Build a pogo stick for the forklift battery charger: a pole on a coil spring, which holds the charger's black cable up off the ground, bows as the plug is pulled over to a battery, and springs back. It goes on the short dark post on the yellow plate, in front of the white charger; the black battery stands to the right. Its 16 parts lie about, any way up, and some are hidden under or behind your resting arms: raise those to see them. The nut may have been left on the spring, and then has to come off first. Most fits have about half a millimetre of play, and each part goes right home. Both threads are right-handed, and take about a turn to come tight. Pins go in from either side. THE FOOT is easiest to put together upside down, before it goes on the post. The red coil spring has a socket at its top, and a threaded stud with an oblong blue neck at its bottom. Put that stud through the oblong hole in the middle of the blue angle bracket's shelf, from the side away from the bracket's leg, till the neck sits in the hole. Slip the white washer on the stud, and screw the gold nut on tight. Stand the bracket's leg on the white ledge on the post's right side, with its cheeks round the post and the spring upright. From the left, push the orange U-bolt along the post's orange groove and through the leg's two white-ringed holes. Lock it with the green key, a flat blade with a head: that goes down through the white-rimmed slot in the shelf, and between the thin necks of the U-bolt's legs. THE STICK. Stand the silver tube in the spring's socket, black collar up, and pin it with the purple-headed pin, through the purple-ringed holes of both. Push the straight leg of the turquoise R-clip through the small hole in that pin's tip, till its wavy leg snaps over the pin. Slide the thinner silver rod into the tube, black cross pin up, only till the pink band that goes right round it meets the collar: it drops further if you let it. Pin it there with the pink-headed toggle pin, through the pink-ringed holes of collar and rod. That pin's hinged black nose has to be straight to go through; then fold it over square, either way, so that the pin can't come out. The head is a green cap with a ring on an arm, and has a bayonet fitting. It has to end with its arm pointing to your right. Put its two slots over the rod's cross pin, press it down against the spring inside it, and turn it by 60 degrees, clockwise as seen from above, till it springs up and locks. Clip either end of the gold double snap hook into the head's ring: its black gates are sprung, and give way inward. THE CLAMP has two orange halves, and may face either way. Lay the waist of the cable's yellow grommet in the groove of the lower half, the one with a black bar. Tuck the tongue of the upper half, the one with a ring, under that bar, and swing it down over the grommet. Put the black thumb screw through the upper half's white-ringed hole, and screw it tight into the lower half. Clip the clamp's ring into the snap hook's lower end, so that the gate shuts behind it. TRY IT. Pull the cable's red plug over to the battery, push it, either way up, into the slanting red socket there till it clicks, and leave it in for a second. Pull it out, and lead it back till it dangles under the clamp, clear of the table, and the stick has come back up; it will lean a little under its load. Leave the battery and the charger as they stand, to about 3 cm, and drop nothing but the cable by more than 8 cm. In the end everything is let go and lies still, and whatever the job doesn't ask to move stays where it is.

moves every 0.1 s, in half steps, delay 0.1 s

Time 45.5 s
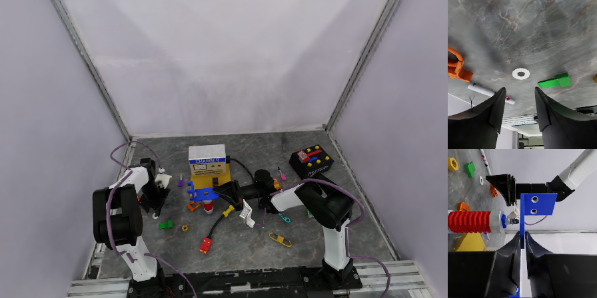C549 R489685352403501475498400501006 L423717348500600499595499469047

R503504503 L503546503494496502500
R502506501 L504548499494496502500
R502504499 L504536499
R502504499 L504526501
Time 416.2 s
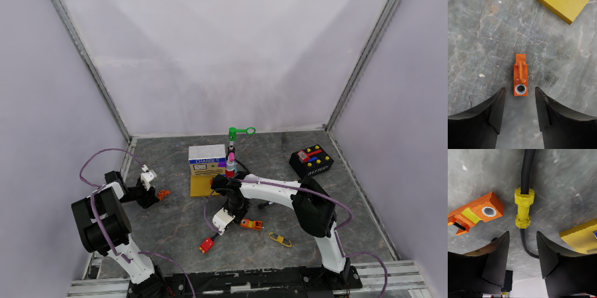C549 R516717349499600500421500562042 L422715368558562552567500426048

R493522504506510513500 L511534501
R490522507505508509500 L511542495494498502500
R491524505502506508500 L514548492492498500500
R498530501501504504500 L514552490490498501500
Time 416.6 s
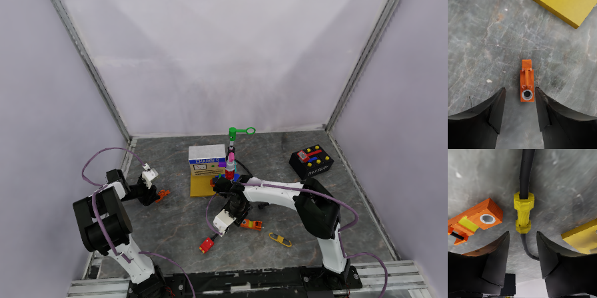C549 R515718349494600503423494564042 L422714371557561555566505425048

R503528497 L513550488490498501500
R503524497 L510550485487498499500
R503520497 L509548481487498499500
R505520496 L508548479485498498500
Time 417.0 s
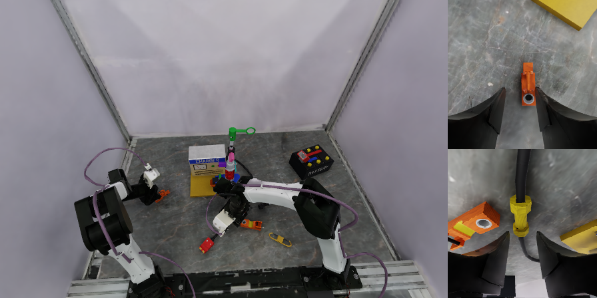C549 R515720350493600504424492564042 L423715372557561556566507425048

R507520494 L508546479485498498500
R507520494 L508546479485498498500
R507516496 L508540479487498498500
R501510498 L504526486492498500500
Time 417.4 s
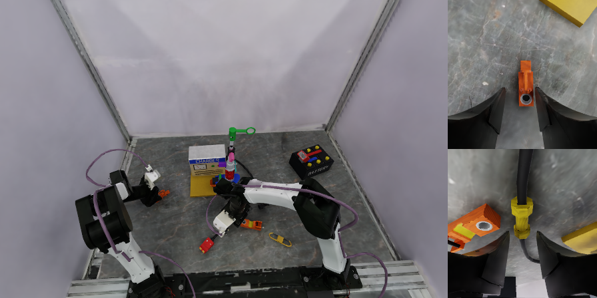C549 R515721349493600504424492565042 L423718371557563553566503425048

R500508500 L501508496
R502508499
R502508499
R503508497
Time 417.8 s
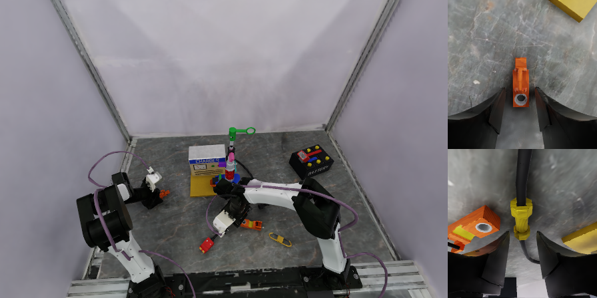C549 R515721349492600504425491565042 L424721370556564552567501426048

R504506499
R504506499
R502506499
R502504499
R502504499
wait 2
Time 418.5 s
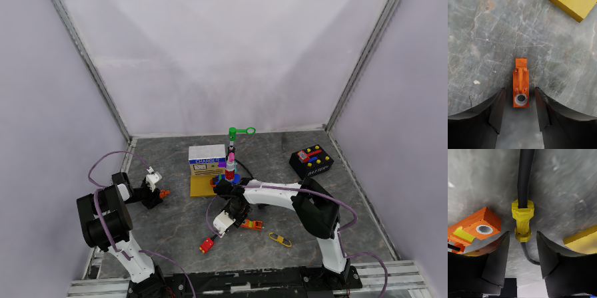C549 R515722349493600504425492565042 L424721370556564552567501426048

hold
hold
R500500500500500500460 L500500500500500500460
R500500500500500500460 L500500500500500500460
R500500500500500500471 L498500501500500500464
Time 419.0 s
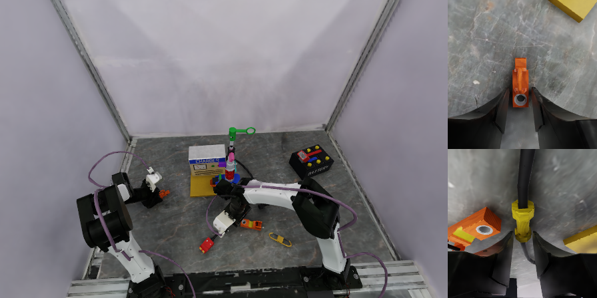C549 R515722349493600504425492565026 L424721369556564552567501426030

R500498500500500500478 L496498501500500500477
R502498499500500500478 L498498501500500500477
R500498500500500500478 L498500501500500500477
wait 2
R502484499 L504470499501504502490
R504470499 L511440495499508502490
R502466499 L511434495499508502490
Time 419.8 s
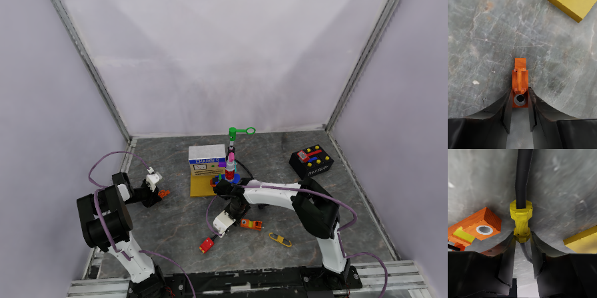C549 R515722349493600504425492565022 L424720369556565551567501426024

R504450499500496500490 L537428491501524504490
R502436499502492501490 L560436485500538506490
R509428495503478503490 L583446472495550506490
R516426489504466505490 L590448466493556506490
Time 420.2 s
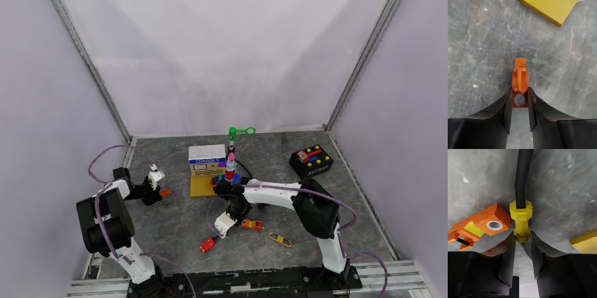C549 R518721347497600501424498565022 L429714367559568543558501419024

R527432484503454503490 L589446462494556508490
R537448477502450501490 L583446462494552508490
R534468480501458498490 L560452470495538506490
R530478481501460498490 L550456473497534503490
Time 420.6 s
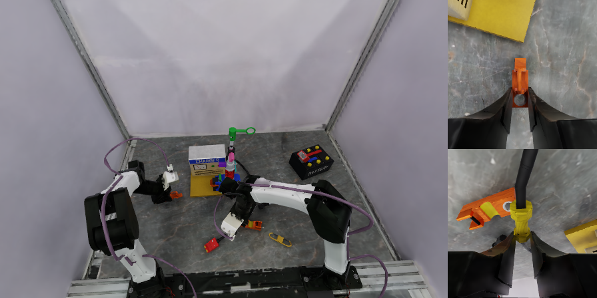C549 R521714345497600501414497551022 L442709362565572523533500406024

R523480485502464499490 L541460478497528503490
R521478486502466501490 L542460480499528502490
R518474489503468503490 L543462483499526502490
R507474496504476505490 L530466489500518500490
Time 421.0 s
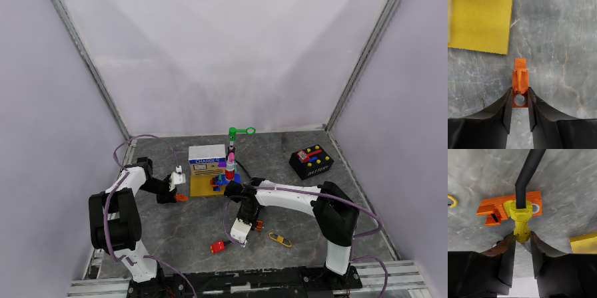C549 R526714342500600498408501540022 L447707359565575512521498402024

R509480495503478503490 L515470496501510498490
R511488495503478503490 L507474502
R514492492502478501490 L506474505
R511488495503482503490 L506474507
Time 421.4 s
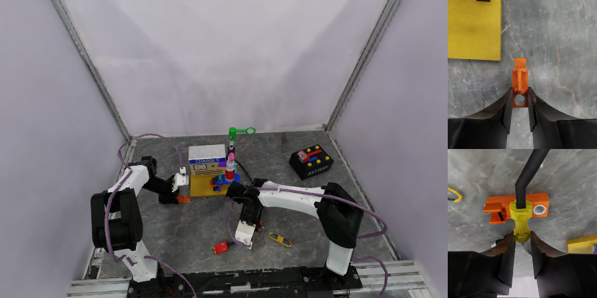C549 R528714341501600497405502530022 L451706357565576506513497401024

R502488501506486505490 L506476507
R499492504506490507490 L506478507
R497496505506492507490 L505484503
R497494505506494507490 L506488500
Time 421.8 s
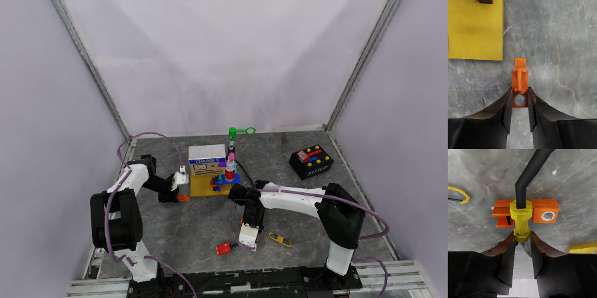C549 R529716339503600496403504526022 L450704357565576506513498401024

R495488506506494507490 L506492500
R493486506506494507490 L505494503
R493484506506494507490 L505498503
R493484506506494507490
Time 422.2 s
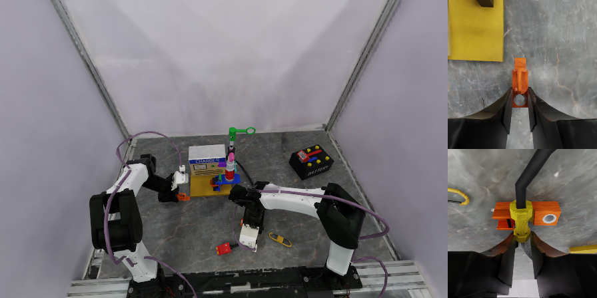C549 R530717339503600497403503525022 L451703357566575507512498401024

R495484506506494507490
R495484506506496507490
R497488505504496505490
R499492504
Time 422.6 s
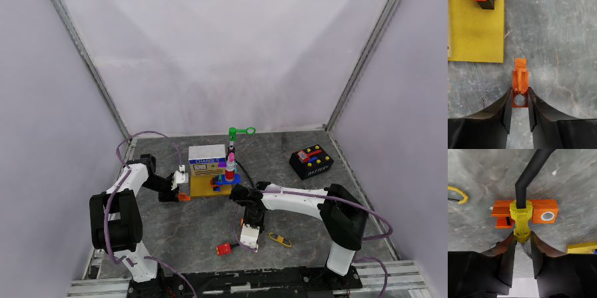C549 R529715340500600498403500523022 L451702357566574507512498401024

hold
hold
hold
hold
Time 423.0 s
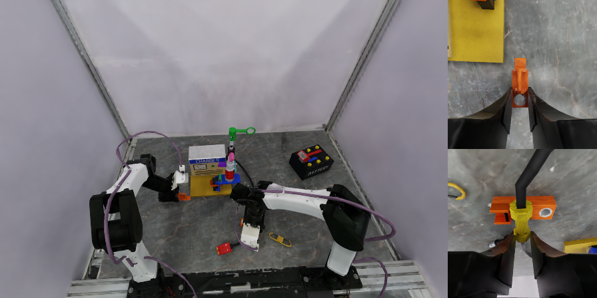C549 R529715340499600499403499522022 L451702357566574507512498401024

R498506501
R496508501
R494512502
R490516503
R492520502
R492526500
R494530500
R498534499
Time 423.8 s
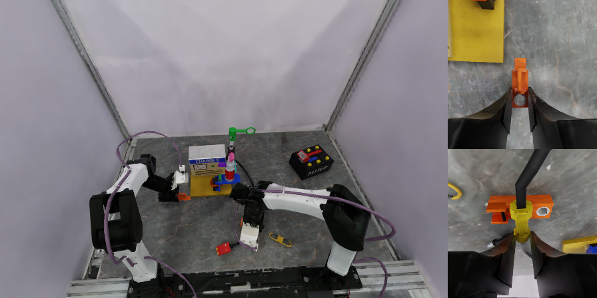C549 R528715341497600500403497522022 L451702357566574507512498401024

R499538496496502495490
R501538496496502495490
R499532496
R499526496
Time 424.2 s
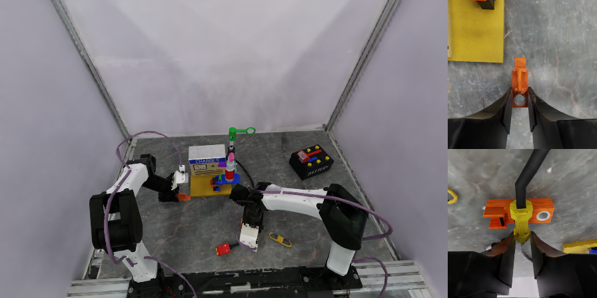C549 R528717341498600500403498522022 L451702357566574507512498401024

R499522496
R499520496
R501520496
R501518496
